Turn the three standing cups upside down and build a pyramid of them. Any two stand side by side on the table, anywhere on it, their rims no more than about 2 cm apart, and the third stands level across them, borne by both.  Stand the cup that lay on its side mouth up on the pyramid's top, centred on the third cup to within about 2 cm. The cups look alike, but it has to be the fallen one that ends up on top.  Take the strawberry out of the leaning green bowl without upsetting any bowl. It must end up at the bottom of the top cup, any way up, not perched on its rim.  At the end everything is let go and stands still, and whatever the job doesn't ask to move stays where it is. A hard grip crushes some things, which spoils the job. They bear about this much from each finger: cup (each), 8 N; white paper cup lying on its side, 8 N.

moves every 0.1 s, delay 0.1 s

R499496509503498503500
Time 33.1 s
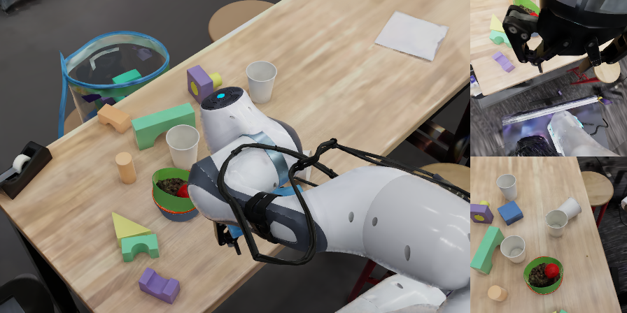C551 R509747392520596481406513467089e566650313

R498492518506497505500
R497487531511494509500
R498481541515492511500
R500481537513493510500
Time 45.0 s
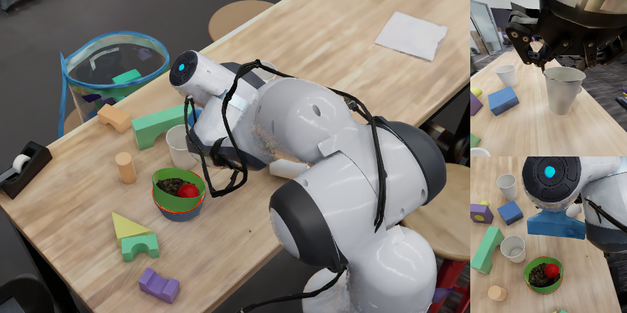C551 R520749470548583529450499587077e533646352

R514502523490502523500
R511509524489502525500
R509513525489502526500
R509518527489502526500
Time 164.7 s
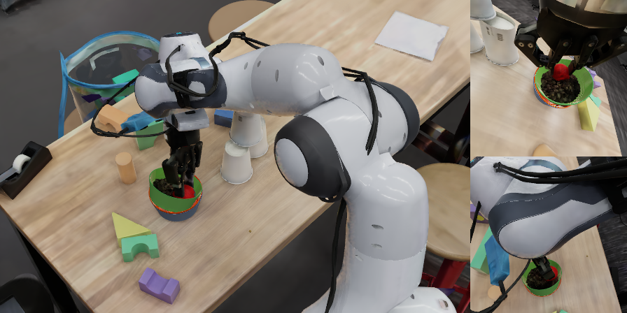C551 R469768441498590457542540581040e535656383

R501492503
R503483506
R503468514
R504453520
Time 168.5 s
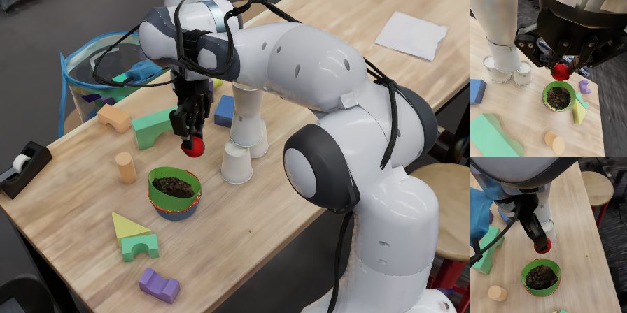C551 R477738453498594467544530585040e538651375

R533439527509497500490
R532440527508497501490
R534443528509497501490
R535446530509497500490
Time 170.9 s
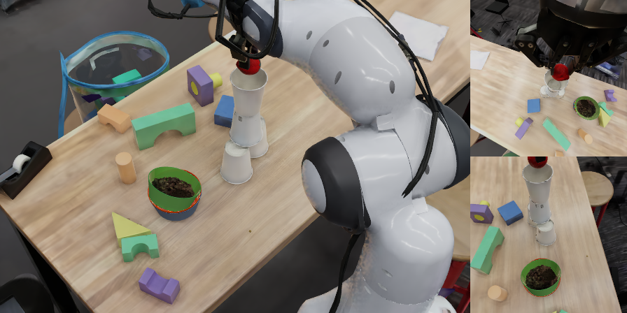C551 R505705476500600500543500590039e544646363

hold
hold
hold
hold
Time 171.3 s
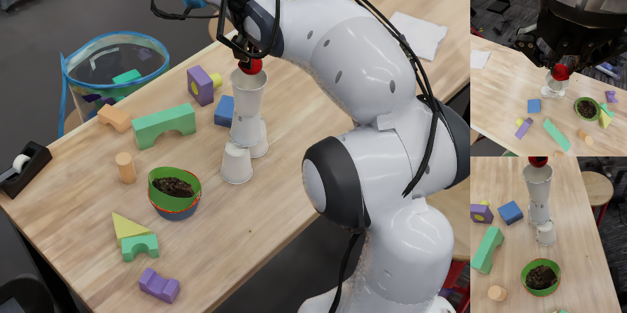C551 R506705476500600500542500591039e544646363

hold
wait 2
R499507501
R498513502
R497521502
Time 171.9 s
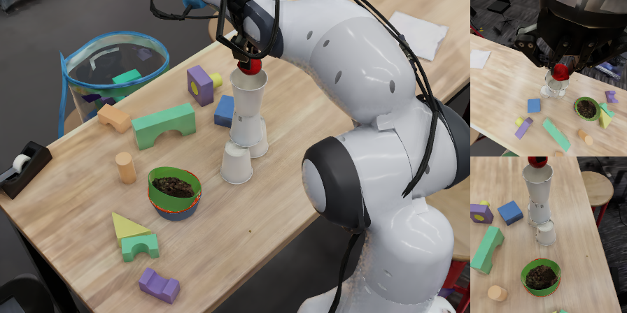C551 R506706476500600500542500591039e544646363

R497525502
R497527502
R498526501
R498520500
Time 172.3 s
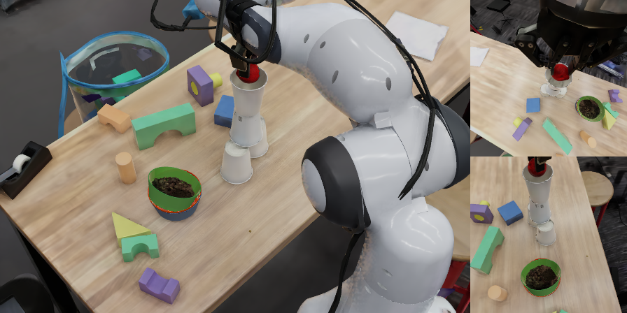C551 R505712477500600500541500591039e544647363

R499517500
R499514500
R499513500
R499509500
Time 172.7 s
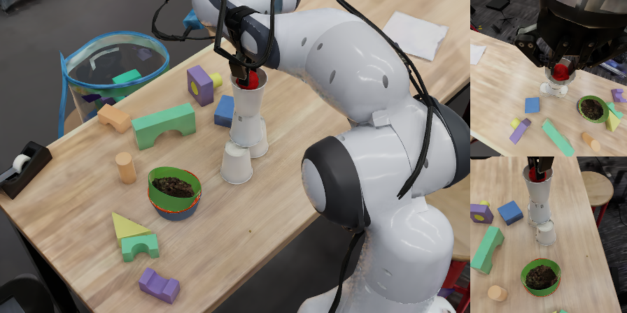C551 R505718477500600500541500591039e544647364

R499508500
R499508500
R499509500
R499508500
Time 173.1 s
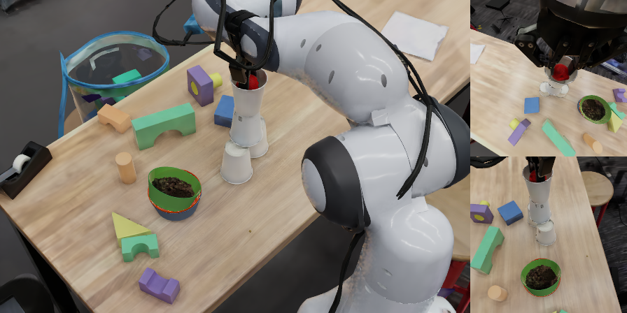C551 R505720477500600500541500591039e544647364

R499506499
R500503498
R500501498
hold
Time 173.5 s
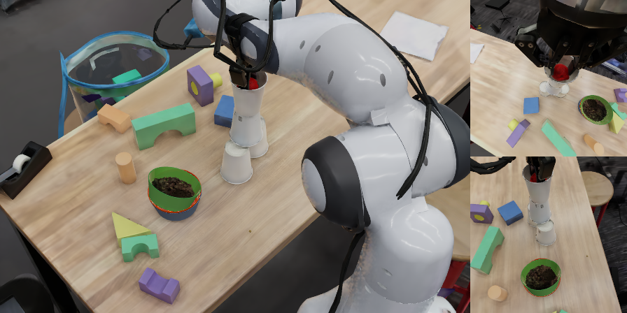C551 R505722477500600500541500591039e544647364

R499499499501501500514
R499499499501501500506
R500499498500501500506
R500499498
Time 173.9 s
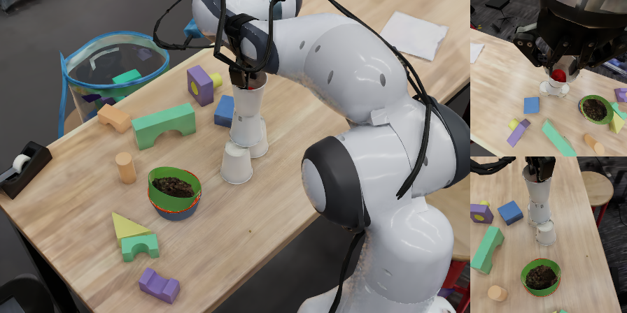C551 R505722477500600500541500591045e544647363

R500499498
R500499498
hold
hold
hold
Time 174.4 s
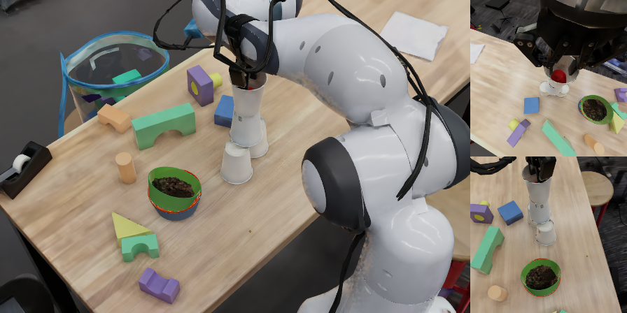C551 R505722477500600500542500591045e544646363

hold
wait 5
R500494498
R500488497
R500477497
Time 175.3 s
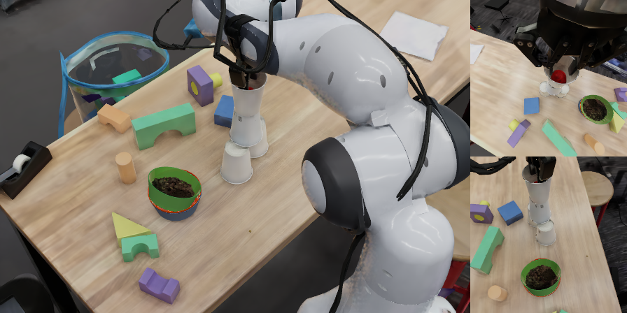C551 R505722477500600500542500591045e544646363

R500467498
R499456500
R499450502
R498449504
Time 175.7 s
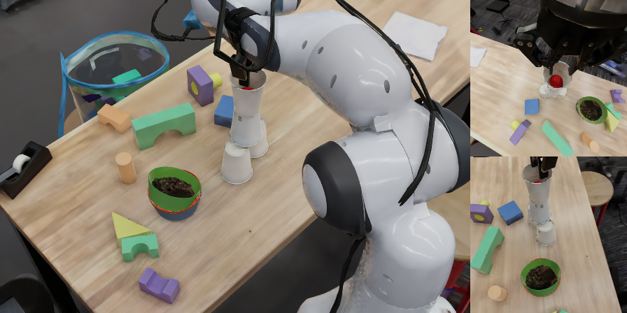C551 R505714475501600501542499591045e544646361

R498452507
R498467507499500501540
R498482508499500501540
R498494509499500501540
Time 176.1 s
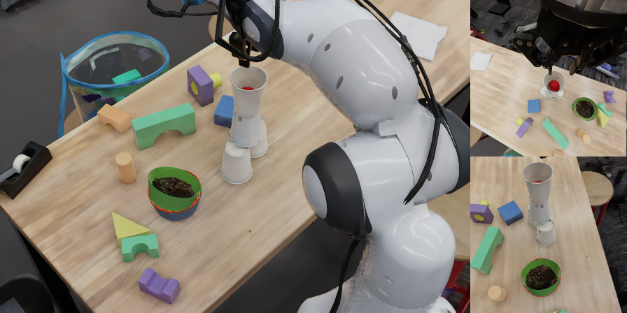C551 R505700474501600502542498591053e544646361

R498500509498500501532
R498501508498500501522
R498500508498500501512
R498499507
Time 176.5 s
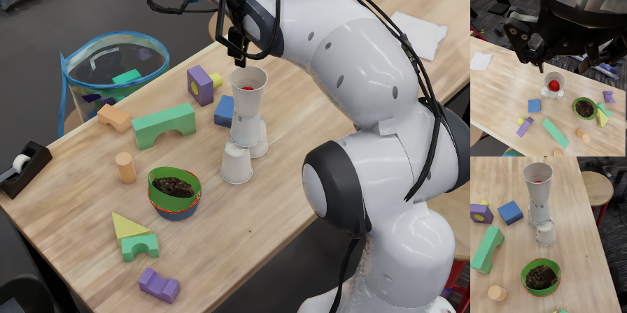C551 R505700475500600501542499591088e544646362

R498498506
R499498503
R499498501
hold
